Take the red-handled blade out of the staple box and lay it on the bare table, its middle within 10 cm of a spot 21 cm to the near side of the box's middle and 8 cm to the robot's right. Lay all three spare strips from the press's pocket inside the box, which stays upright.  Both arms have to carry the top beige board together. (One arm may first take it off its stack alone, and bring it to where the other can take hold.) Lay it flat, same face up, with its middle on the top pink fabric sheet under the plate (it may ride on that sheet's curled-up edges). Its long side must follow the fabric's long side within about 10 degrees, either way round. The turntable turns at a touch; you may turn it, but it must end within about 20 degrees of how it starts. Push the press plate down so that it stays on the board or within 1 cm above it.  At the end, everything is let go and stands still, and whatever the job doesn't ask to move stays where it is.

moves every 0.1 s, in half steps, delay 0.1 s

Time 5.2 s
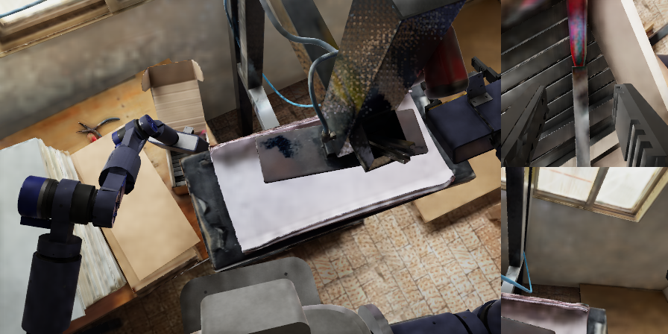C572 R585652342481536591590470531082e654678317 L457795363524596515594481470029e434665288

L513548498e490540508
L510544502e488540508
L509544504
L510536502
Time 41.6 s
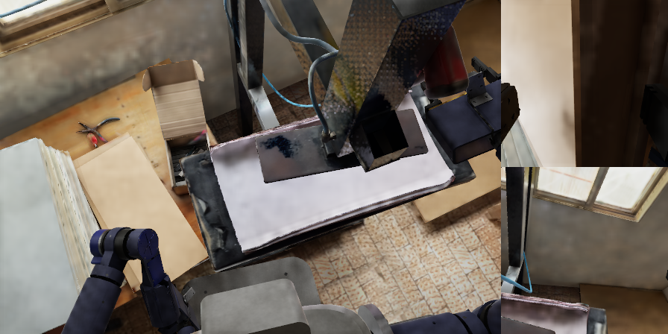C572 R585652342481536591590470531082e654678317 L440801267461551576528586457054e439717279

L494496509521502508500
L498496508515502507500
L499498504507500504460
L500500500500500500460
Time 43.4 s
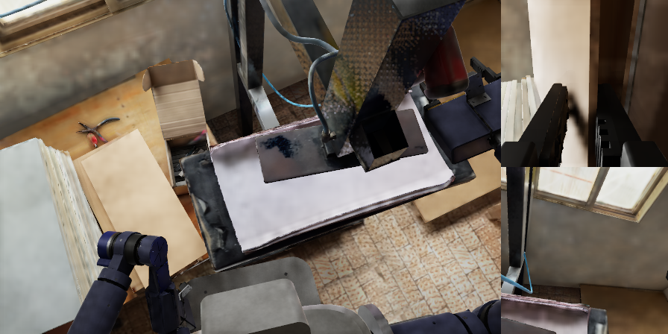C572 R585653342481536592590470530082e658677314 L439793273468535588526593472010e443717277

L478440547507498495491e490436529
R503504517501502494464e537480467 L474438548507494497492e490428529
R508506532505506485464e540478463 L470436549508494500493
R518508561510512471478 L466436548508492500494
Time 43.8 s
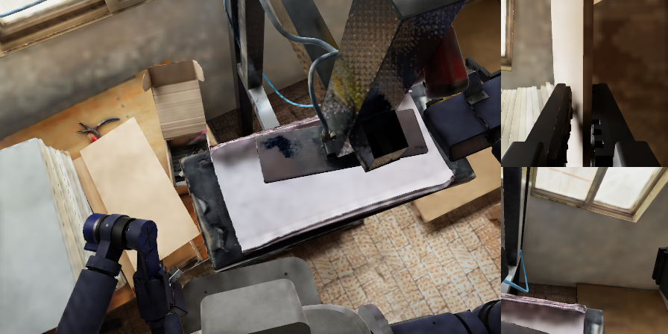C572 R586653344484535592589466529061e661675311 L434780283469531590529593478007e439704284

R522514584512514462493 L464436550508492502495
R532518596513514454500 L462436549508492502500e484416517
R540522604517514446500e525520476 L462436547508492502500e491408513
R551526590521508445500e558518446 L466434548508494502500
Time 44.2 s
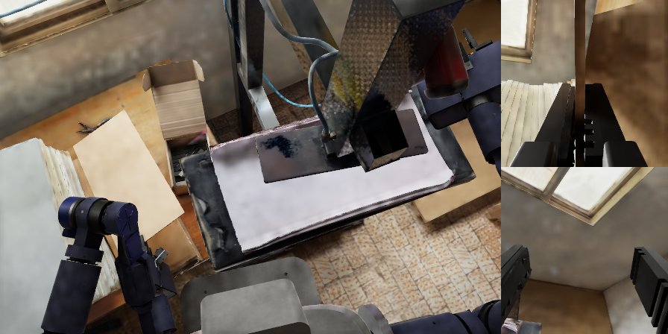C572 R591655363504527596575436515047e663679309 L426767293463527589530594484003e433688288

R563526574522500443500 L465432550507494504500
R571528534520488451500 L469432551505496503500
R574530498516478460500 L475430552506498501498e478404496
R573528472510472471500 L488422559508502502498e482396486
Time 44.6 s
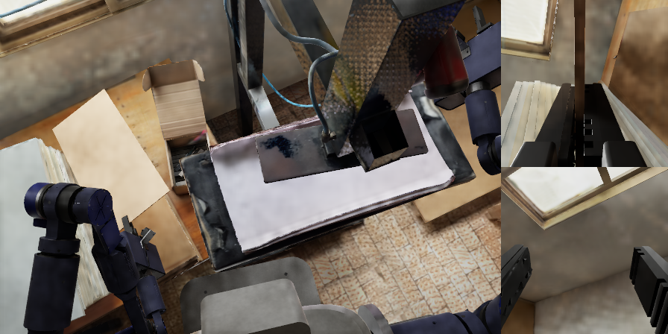C572 R604659375506507600544410504047e679679287 L419753303459523589530595489003e426670289

R566524454506470479500 L499414565509506504498
R563524441503470484500 L528418565507516504498
R558524434500466488500 L553424562505526503498
R552526423502462490500 L561436563506536501498e477420471
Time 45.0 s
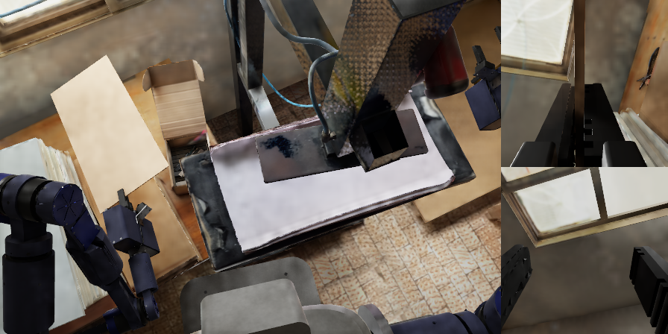C572 R614663365480502598526404507047e693662238 L423737317467518593527596491003e422649285

R546528413505460493500e445450318 L560446565505544503498e471428472
R524532401507452493500e447472365 L533466558505550503498
R502540390509444494500 L510482551507554504498
R473540391512444502500 L478476526507548507498
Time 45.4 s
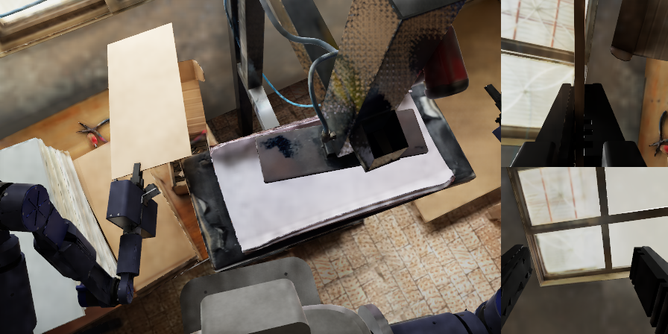C572 R618670346446500584513401509047e685652205 L433728330502514599522597485003e416635280

R451544390512444502500e502524490 L456464506507546507498
R425544393511444508500e515526517 L436450483509546508498e412460482
R414542401512448511500 L424442464511544508498e405460475
R402540409510450510500 L437450447509546506498
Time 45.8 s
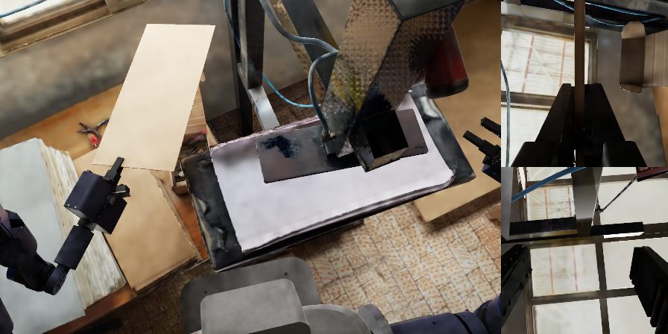C572 R604679325416492554511401502047e687657206 L423721328537511592511598484003e404628278

R398542416508452510500 L459458431509552504498
R394544426505456507500 L474468424512554502498
R393546434504456503500 L485476422510554502498
R389548441502458498500 L494484417508554500498
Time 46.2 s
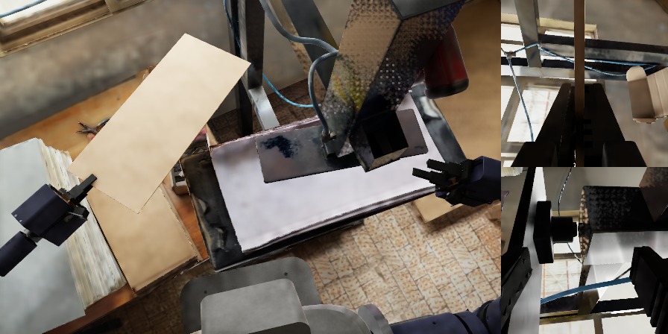C572 R580689310403487521513401497047e693665227 L415712313570506571503599489003e391627276

R388552449499460496500 L498486416510552500498e450510494
R394552460498464491500 L504490417510552500498e448502486
R398550467496468489500 L506490420511552498498
R417542477496476489500 L505494432506542499498
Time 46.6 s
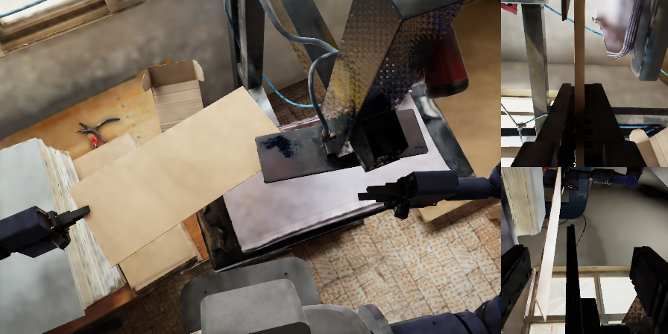C572 R554701301401493492508400498047e693674258 L415710295593503537499600495003e382629275

R436534485496482489500 L507496444504534499498e473492484
R459524490495488493500 L506496460504524499498e462484476
R477518491495492495500 L503494476504516499498
R495510493495494497500 L502496488504508501498
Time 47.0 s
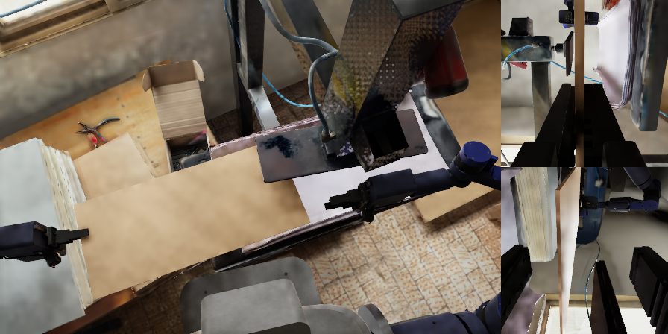C572 R540707298402499480501400498047e687681277 L416709284599502515499600498003e378629274

R507504493 Le491496494
R511504496 Le491498494
R513504496
R513504495
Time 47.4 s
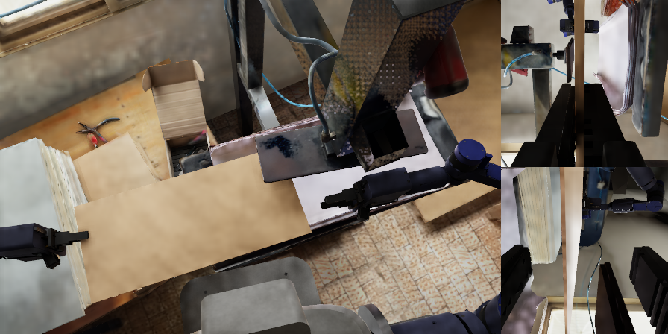C572 R538708299402499479501400498047e685682279 L416709283599502513498600500003e377628273

R511504494
R507502497
R504500499
hold
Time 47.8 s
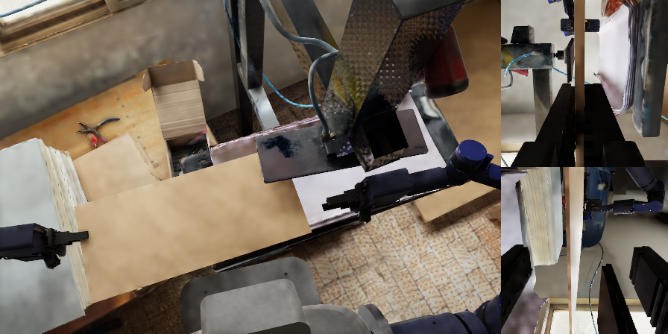C572 R539708298402500478500400500047e686681278 L416709283599502513498600500003e377628273

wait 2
L513496505500502500498
L527492509
L542490513500504500498
L554488515500506500498e522480492
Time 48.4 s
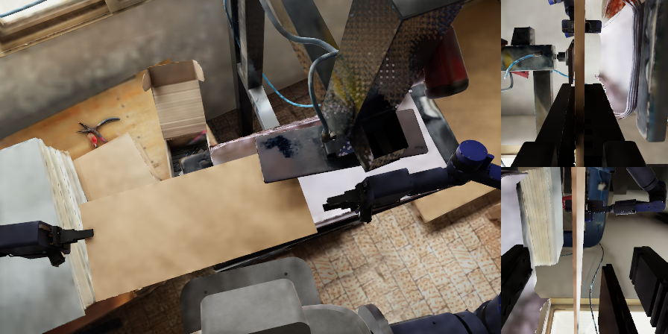C572 R539708298402500478500400500047e686681278 L420708285599501512499600500003e380627273

L554492515e518482491
L552496514
R500500500500500500479 L541500510
R500500500500500500479 L527500507
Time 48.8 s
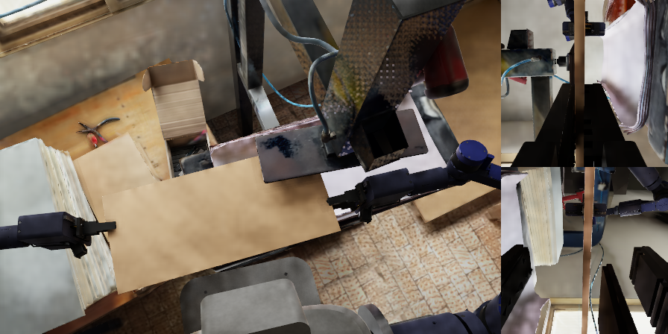C572 R540708298402500478500400500041e686681278 L432706288600501509499600500003e385624272

R500500500500500500465 L513500505
R500500500500500500472
R500500500500500500486
hold
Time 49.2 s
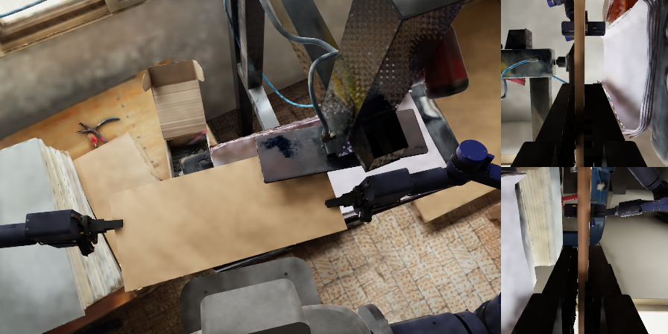C572 R540708298402499478501400500003e686681278 L434706288600501509499600500003e388623272

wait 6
R516502503500500498505 L516500501500500500505
R531502508 L532502502
R558504518501498496500 L558502505500498500500
R579506522501496494500 L580504508500496500500
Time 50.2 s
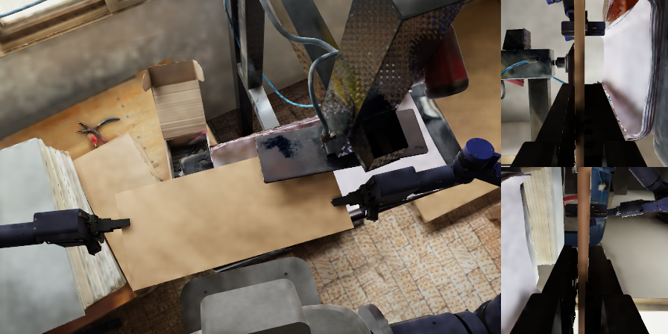C572 R545708299403501477499400500004e688680274 L439707289599502510498600500003e391623273

R587504525504496491500 L588504507500496500500
R591504524504496489500 L592504508500496500500
R593506525505498487506 L593504506500496500500
R591506524505498485500 L593502504500496500500
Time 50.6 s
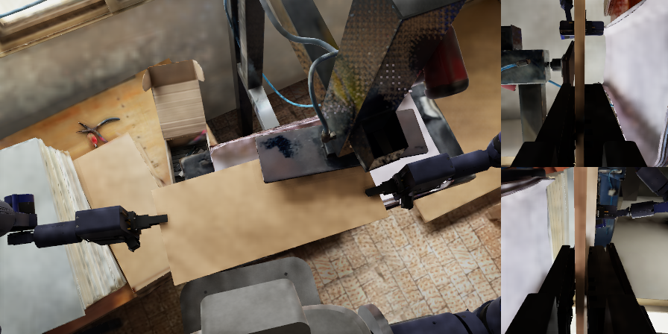C572 R564710304404508474492400498005e691675263 L459708291599501513499600500003e402622273

R593504523506496481507 L593502504
R593504523509496477500 L593502504500496500500
R589506532511498476500 L591502516499496504500
R586506540509498475500 L586504529496498507500
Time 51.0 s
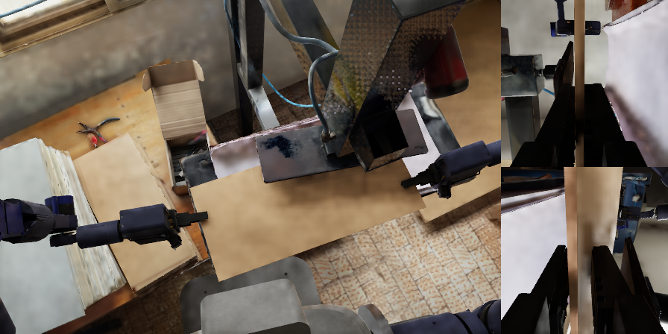C572 R584711309407524472477403493010e693673256 L479708293599502517498600500003e414621272

R571508555509500475507 L569508551496500511500
R556510566511502474500 L553512570495502517500e540490482
R539514571511504476506 L535516580493504523509
R524518572509504477500 L520518586493506527500
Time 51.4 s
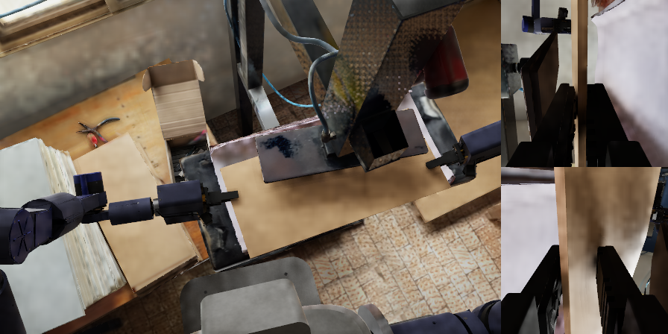C572 R599713322413544476458410487015e693673258 L493710306598512516488599495005e425618267

R515524558508502479506 L511526569491506533514
R511532545508502479500 L506534554490504539500
R505538527505502483500 L502538531490502541496
R500540512505500485500 L496540511490500541490
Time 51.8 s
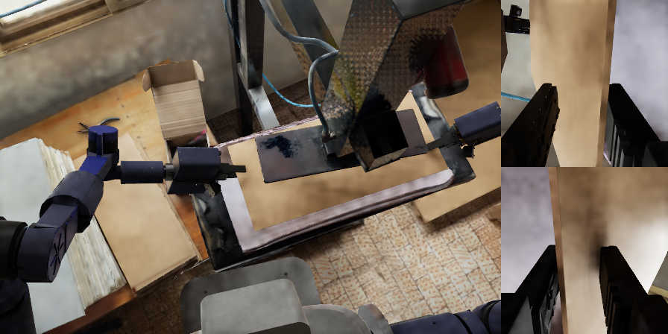C572 R602719333421558481444419482017e691675266 L495716319591539511462592487017e436617262

R499544506503500486500 L493544505491502535500
R500546502502500490505 L495544503493502527500e522504490
R500542500501500494500 L498542502494500519500e502504502
R500540502 L498540500497500514500
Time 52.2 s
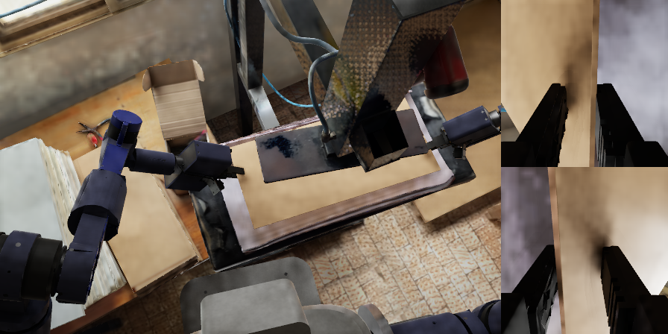C572 R603728335426566483437424482019e690675267 L494725321579560507442579482012e445618258

R500536500502498498500 L498534500498500510500
R500530500 L500528500e487506514
R500516500 L500516500e479500512
hold
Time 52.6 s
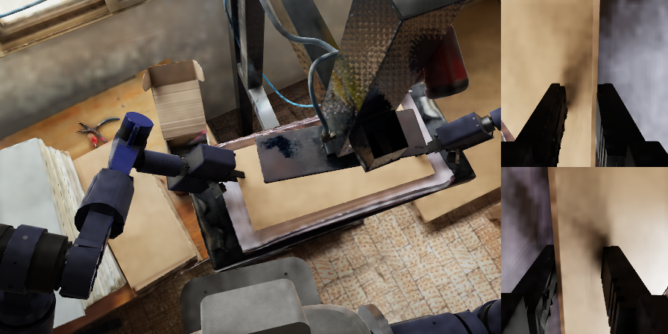C572 R603735335427567483436425481019e690676268 L494732321576565506437575481012e445619259

hold
hold
R504498501500500500514 L494498499500500502504
R509496504 L488496498
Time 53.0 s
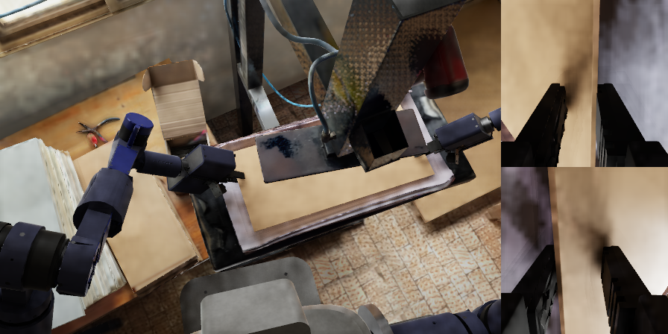C572 R603735335427567483436425481022e690676268 L494732321576565506437575481013e444619260

R515494505500500500496 L484494497
R521494506500500500490 L481494494e471486504
R523488509 L477490493e467482502
R523484509 L477482493
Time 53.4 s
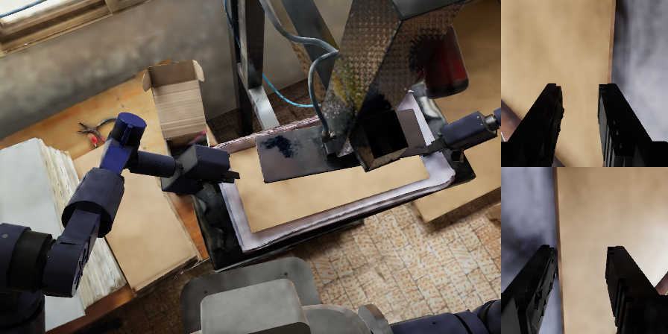C572 R606734336428567482436426480023e690676268 L490731320575565506437575480015e441617259

R529464510 L467466489
R536446511 L460446488
R523428509502502492495 L450436486500500500540
R507414505501504486495 L442432484500500500540
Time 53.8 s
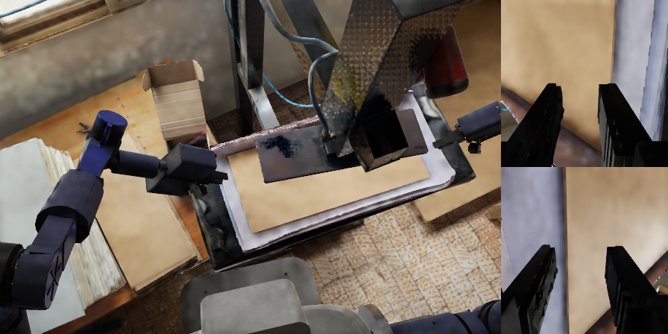C572 R613725338429568482435427480021e690675268 L483722317575565506437575480022e437611255

R487406502504502482490 L438432482502500498540
R472400496504502478490 L436434481502500498536e490468459
R472414496504502482493 L446444485500500500519e502478468
R476430497503502484500 L456456487500500502505
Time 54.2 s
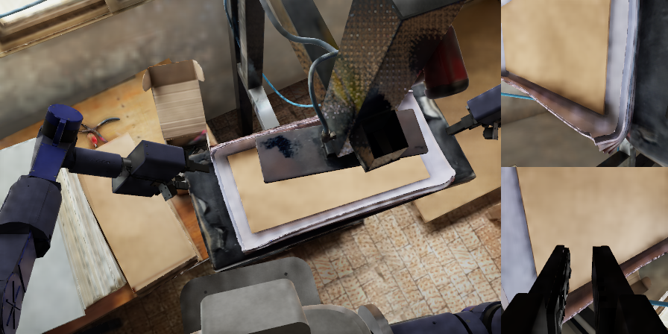C572 R610705338438577485425436482009e689673272 L470708313576565506437575480080e432603247

R484452497502502488500 L469470490
R488468498501500494500 L479478494
R494486499 L490490498
R498496502 Le512504500
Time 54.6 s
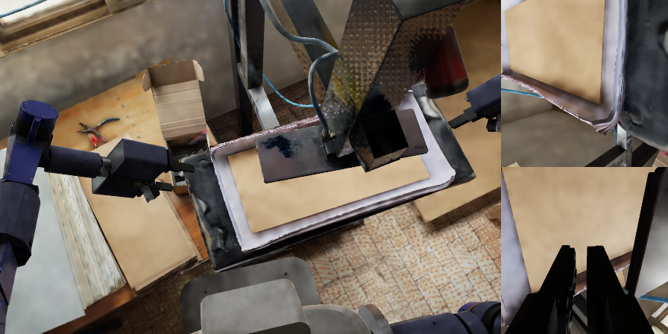C572 R607696337444582486421442481005e686671277 L464702311575565506437575480082e431600243

Le514504501
hold
hold
hold
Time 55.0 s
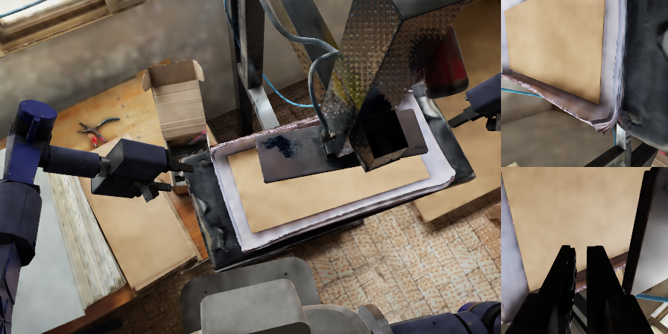C572 R606696337444582486420442481005e686670278 L463702311575565506437575479082e432601243

R488488498
R476476497
R450464494
R427452489
R417474487
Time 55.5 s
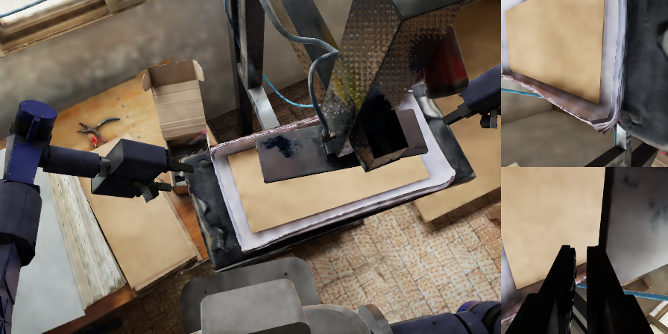C572 R599690337445582486420443483005e683669282 L463702311575565506437575480082e432601243

R413500485
R439522488
R463538491
R483548495
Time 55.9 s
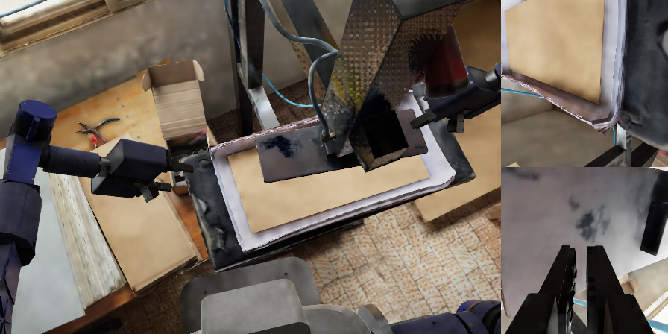C572 R583690334444582486420442481005e680668288 L463702311575565506437575480082e432601243

R496552499
R500556500
R500558500
R500568498
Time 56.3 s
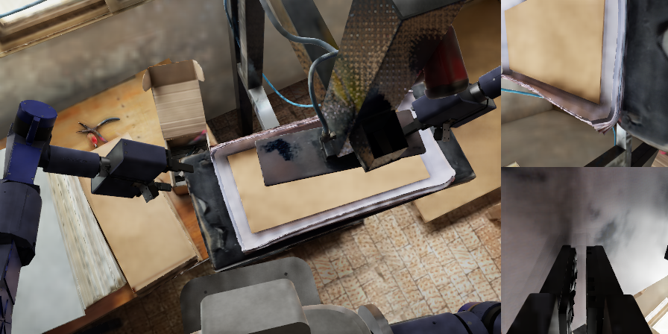C572 R582701334443581487421442482004e681670285 L463702311575565506437575480082e432601243

R500572498
R502572498
R500572498
R500570498
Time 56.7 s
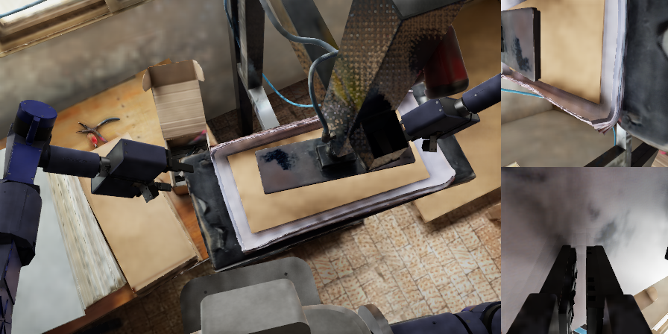C572 R582716334444582487420442482004e683674283 L463702311575565506437575480082e432601243

R500566498
R500552498
R500540498
R500530498
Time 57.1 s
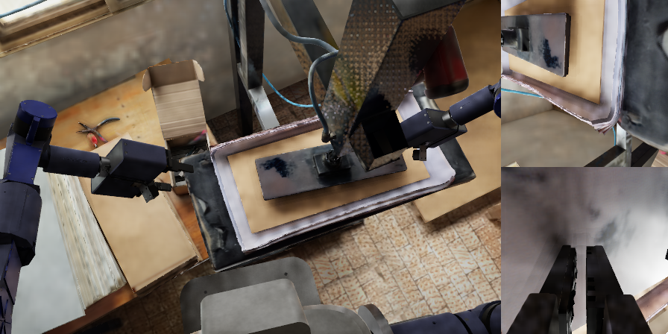C572 R582728334444582487420442482004e684676282 L463702311575565506437575480082e432601243

R500528498
R500516498
R500506498
hold
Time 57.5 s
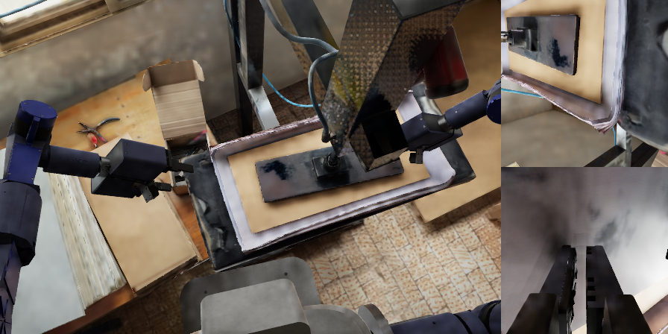C572 R582732334444582487420442482004e684677282 L463702311575565506437575480082e432601243

hold
R506488499
R510474500
R526452501502500498540
R540434502502500498540
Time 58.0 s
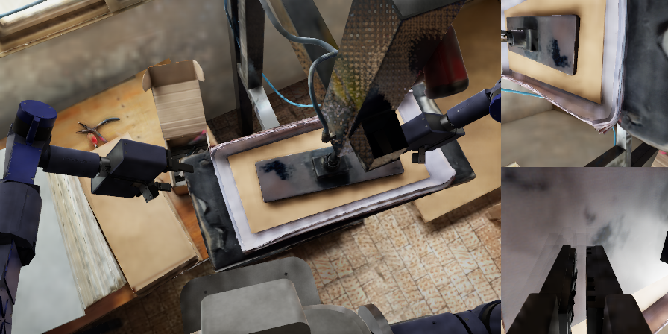C572 R584729334445582486420443481011e685676281 L463702311575565506437575480082e432601243

R568430497502500500540
R591432492500500500540
R591440492500502500530
R583448492500502500513
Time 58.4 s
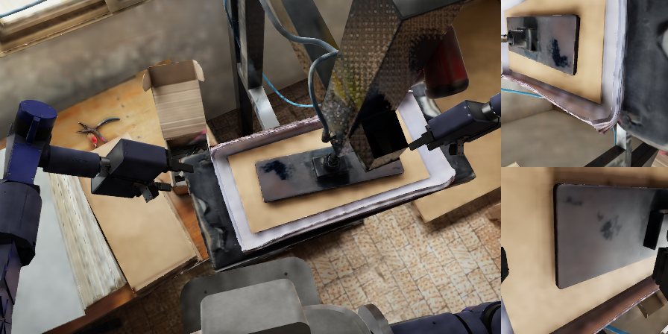C572 R599715332445583487420444481074e688673273 L463702311575565506437575480082e432601243

R569456493
R554464494
R538476495
R525484497
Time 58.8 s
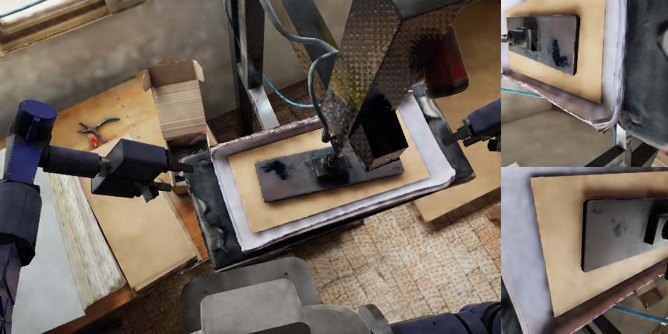C572 R613706331445583487419444482081e690672267 L463702311575565506437575480082e432601243

R512492500
hold
hold
hold
